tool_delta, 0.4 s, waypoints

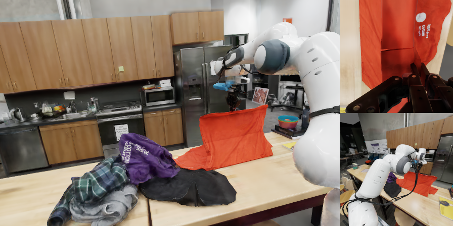R 350 308 1061, -4 100 1, -27 -2 96, 9. Camera 576, -3 26 97, 100 10 0

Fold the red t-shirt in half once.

R494534546501496502491
